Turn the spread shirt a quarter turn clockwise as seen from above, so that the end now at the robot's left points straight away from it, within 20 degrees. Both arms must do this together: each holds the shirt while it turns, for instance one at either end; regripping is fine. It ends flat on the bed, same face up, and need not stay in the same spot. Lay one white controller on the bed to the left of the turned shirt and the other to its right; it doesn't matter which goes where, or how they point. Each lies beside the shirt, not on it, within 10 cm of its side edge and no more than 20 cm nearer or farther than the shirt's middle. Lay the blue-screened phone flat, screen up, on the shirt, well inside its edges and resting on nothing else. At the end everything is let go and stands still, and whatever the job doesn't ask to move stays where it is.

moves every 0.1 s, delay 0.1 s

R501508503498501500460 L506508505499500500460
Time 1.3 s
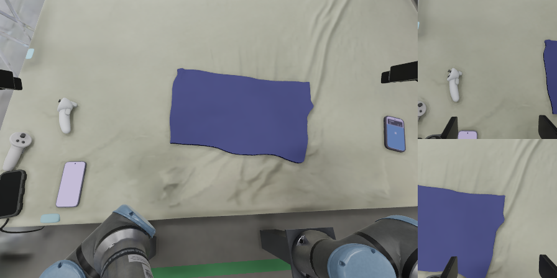C570 R599587317499588548600499504088 L405584307497588548600501505088

R501516505497501500460 L511515510497501500460
R503532510494502500460 L522530520494502500460
R503545514491503501490 L532543529492503500490
R505558519489504501467 L542557538489504500464
R506568522487505501481 L550566544488504501479
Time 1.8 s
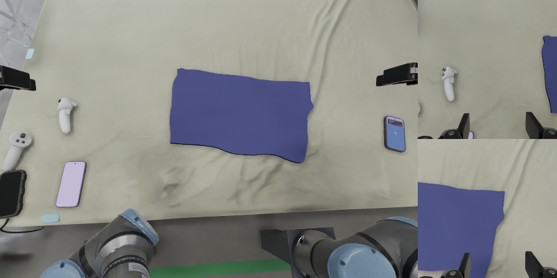C570 R599593319499590545600500503056 L409590311498590545600501503057

R506575524485505501495 L555573548486505501494
R507579525485505501500 L558577550486505501500
R507581525484505501500 L560579552485505501500
R507582526484505501500 L561580552485505501500
R507583526485505501500 L561580552485505501500
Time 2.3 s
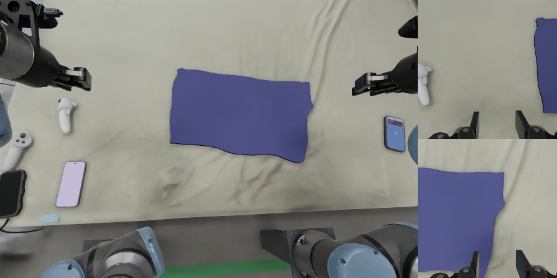C570 R601618327500596529600501497044 L427614327499595530600501497044

R507583526486505501500 L561579552486505501500
R507583525486505501500 L561579552486505501500
R507583524486505501500 L560580553487505500500
R506584523486505501500 L559581552487505500500
R506584522486505501500 L558583551487504500500
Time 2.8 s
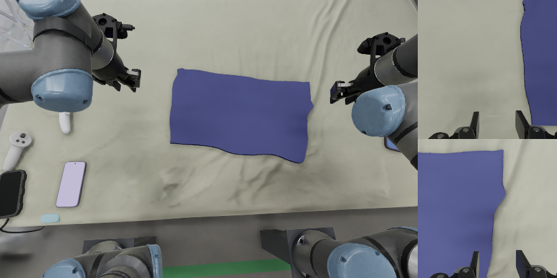C570 R603640334500599516600501492044 L443636341500599516600501492044

R505584520486505501500 L555586548486505501500
R505585518487505501500 L553589546486505501500
R504579516491503501500 L545587539489504501500
R504574513494502500500 L538585533492503500500
R503563510497501500500 L528575525496501500500
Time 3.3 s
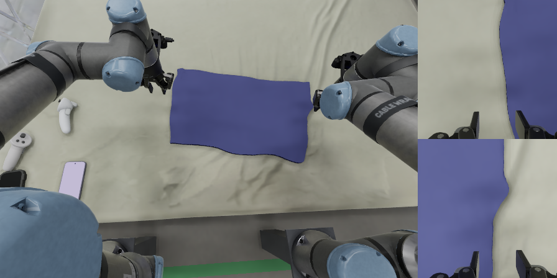C570 R605667341500600502599500487044 L460664356500600502599500487044

R502555506 L521565518
R501541504 L514550512
R501530502 L510537508
R501519501 L506524505
R501512500 L504514502
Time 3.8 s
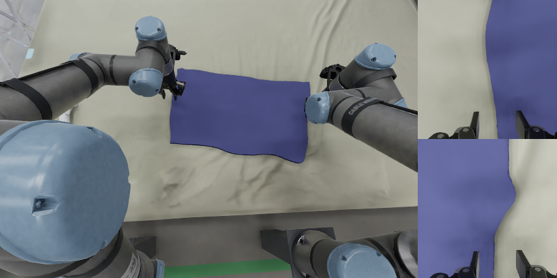C570 R605680343500600500599500487044 L465680361500600500599500487044

R501507500 L502508501
R500504500 L501504500
R500502500 L501502500
hold
hold
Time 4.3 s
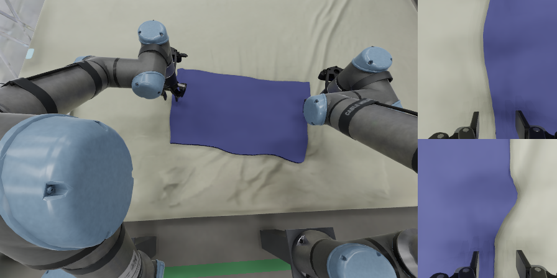C570 R605682343500600500599500487044 L466682361500600500599500487044

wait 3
R500501500 L500501500
R501502500 L500502500
R501503500 L500503500
R502503500 L501503500
R501503500 L501503500
R501503500 L501503500
R501503500 L501503500
R501503499 L501503500
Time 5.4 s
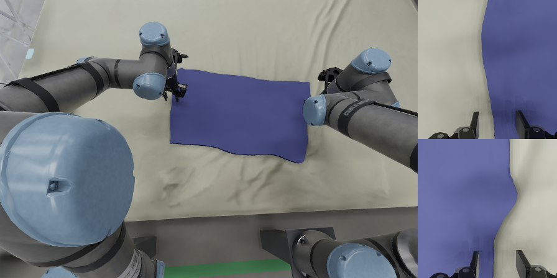C570 R605683343500600500599500487044 L466683361500600500599500487044

R502503499 L501504500
R502503500 L500503500
R501503500 L500503500
R501503500 L500503500
R500504500 L500504500
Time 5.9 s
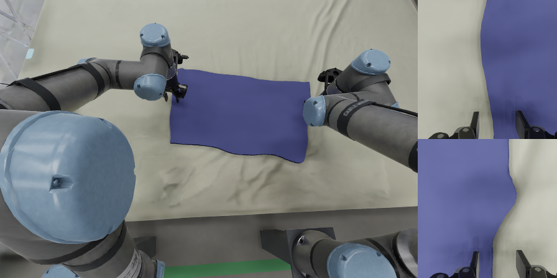C570 R606684343500600500599500487044 L466684361500600500599500487044

R500504500 L500504500
R500504500 L500504500
R500504500 L500504500
R500504500 L500504500
R500504500 L500504500
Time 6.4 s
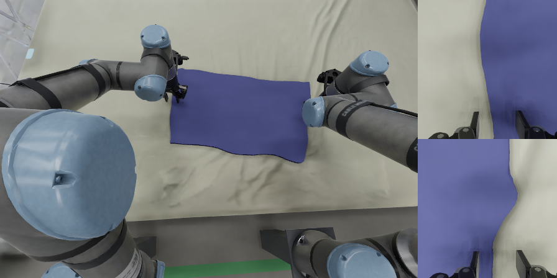C570 R606685343500600500599500487044 L467685361500600500599500487044

R500504500 L500504499
R500504500 L500504499
R500504500 L500504500
R500504500 L500504500
R500504500 L500504500
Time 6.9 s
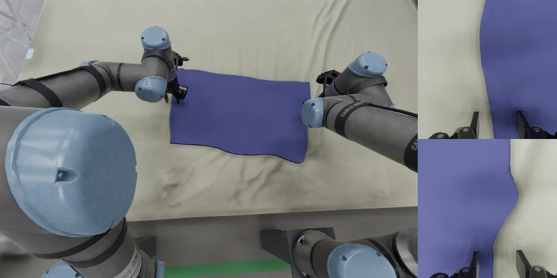C570 R606687343500600500599500487044 L467687361500600500599500487044

R500504500 L499504500
R500504500 L499504500
R500504500 L499504500
R500504500 L499505500
R500504500 L500505500
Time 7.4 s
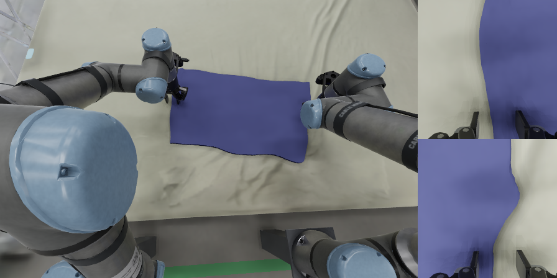C570 R606688342500600500599500487044 L467688361500600500599500487044

R500504500 L500505500
R500504500 L500505500
R500504500 L499504500
R500504500 L499504499
R500500500 L500500500
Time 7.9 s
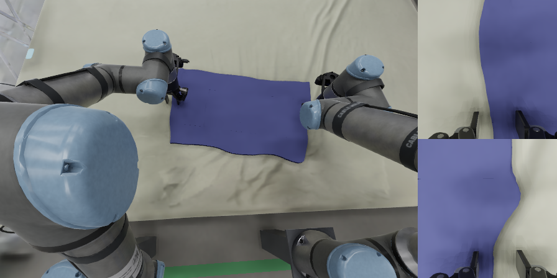C570 R606689343500600500599500487044 L467689361500600500599500487044

R500500500
hold
L500498500
L500497499
L500496500
L500496500
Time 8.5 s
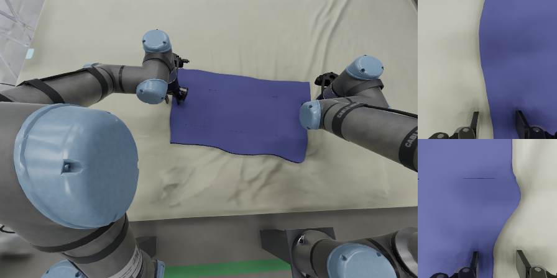C570 R606689343500600500599500487044 L467689361500600500599500487044

R500500500500500500460 L500497500500500500460
R500500500500500500460 L500498500500500500460
R500500501500500500460 L500498500500500500460
hold
R501500500500500500467 L499499501500500500464
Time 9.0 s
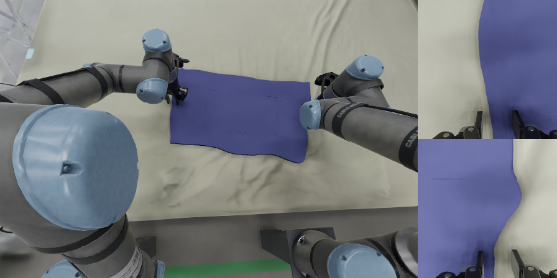C570 R606689343500600500599500487027 L467689361500600500599500487028

R500501499500500500479 L499499500500500500479
R499499499500500501491 L501500500500500500491
R500499499500500500492 L500500500500500500491
R500499499500500500492 L500500500500500500491
hold
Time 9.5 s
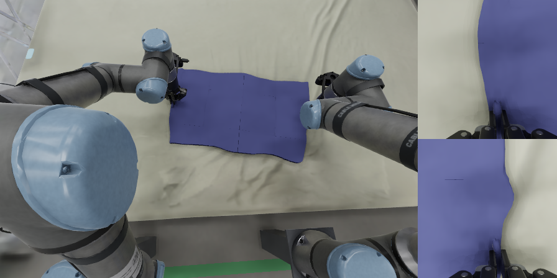C570 R606689343500600500599500487009 L466688361500600500599500487009

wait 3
R498493494500502500492 L499494505500502500491
R495485489500504500492 L498488510500504500491
R486480474500510500492 L498483523500510500491
R478478461500515500492 L497480535501516500491
R466481444500522500492 L498483549500523500491
R456485431500528500492 L499488559500528500491
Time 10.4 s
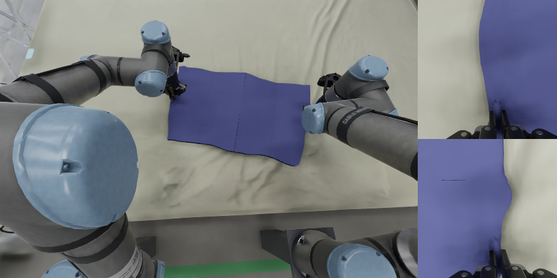C570 R603684337500600500598500479009 L466684366500600500598500480009

R446491423500532500492 L503492565500532500491
R440495419500534500492 L506496568500534500491
R433498420500535500492 L512499568500535500491
R428499421500535500492 L517501566500535500491
R422500425500536500492 L523502563500536500491
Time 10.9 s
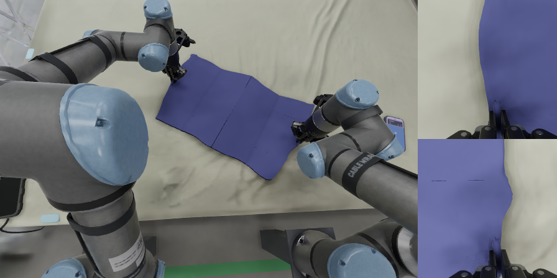C570 R587681315500600500586500449009 L468681385500600500586500449009

R417501427500536500492 L528502559500536500491
R412501432500536500492 L533502554499536500491
R408501436500536500492 L537502550499536500491
R404501442500536500492 L542502544499536500491
R400500446500536500492 L545502540500536500491
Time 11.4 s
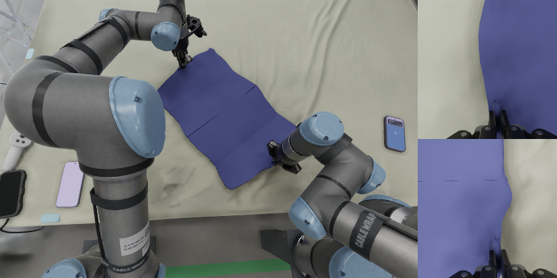C570 R561681294500600500561500421009 L476681403500600500561500421009

R396500453500536500492 L548503534500536500491
R393500458500536500492 L551503529500536500491
R396502466500533500492 L550506522500534500491
R401506471500531500492 L548509517499531500491
R416511477500526500492 L541513512499526500491
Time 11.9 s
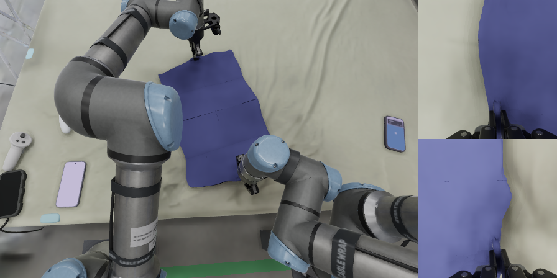C570 R530681280501600500528500404009 L491682413500600500528500404009

R429515482500522500492 L534517509499522500491
R448516487500516500492 L525519505500516500491
R464517492500511500492 L517519503500511500491
R478512495500506500492 L510515502500506500491
R487508498500503500492 L506511501500503500491
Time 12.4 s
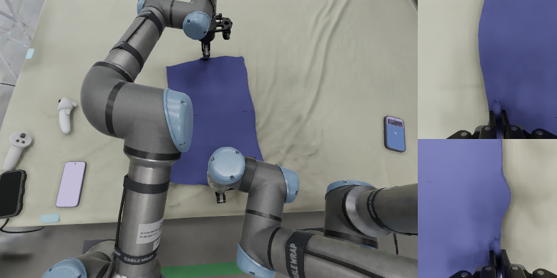C570 R511686275501600500507500400009 L500686416500600500507500400009

R493505499 L503507501
R495502500 L501505500
R497501500 L500504500
R497500500 L500503500
R498500500 L500503500
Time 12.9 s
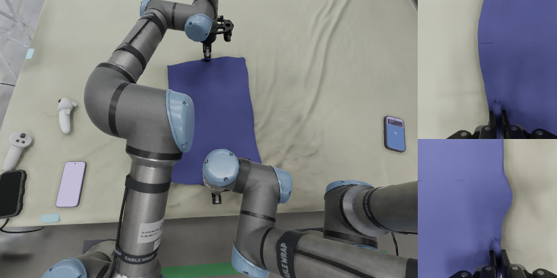C570 R509687275501600500505500400009 L501687416500600500506500400009

L500502500
hold
hold
hold
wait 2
R501500500500500500540 L500499500500500500540
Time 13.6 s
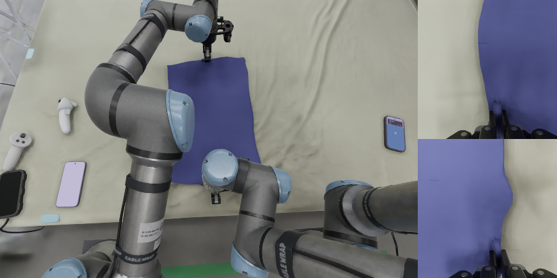C570 R508687275501600500505500400009 L501688416500600500506500400009

R501499500500500500540 L500499500500500500540
R501495500500500500540 L500494500500500500540
R501491500500500500540 L500490500500500500540
R505477501500500500540 L497474498500500500540
R509463503500500500540 L495458497500500500540
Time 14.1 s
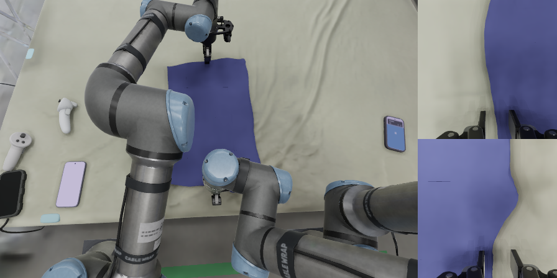C570 R509686275501600500505500400039 L501687416500600499506499400036

R531455509500495500540 L476443485500495500526
R553451516500490500539 L458435473500490500521
R575458522500485501533 L437441459500485500519
R591467526500482500521 L423450448500481500509
R601477528500480500507 L413462441501479500500
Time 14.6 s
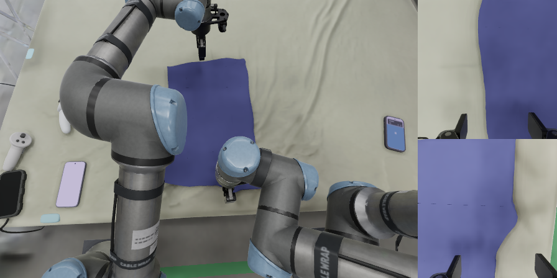C570 R522673279500600500514500401087 L491671409500600499514499401069

R605485528500480500500 L407472437501478500500
R608491529500480500500 L404482434501478500500
R609496529500480500500 L403489433500478500500
R609499529500480500500 L402494432500478500500
R609500529500479500500 L402497432500478500500
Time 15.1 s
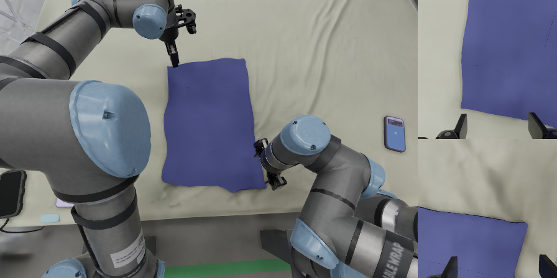C570 R554669289500600500535500406088 L462664390500600499536499407070

R610501528500479500500 L402498432500478500500
R610501528500479500500 L402499432501478500500
R610502528500480500500 L402499432501478500500
R610502528500480500500 L402500432501478500500
R609501530500480500500 L402500432500478500500
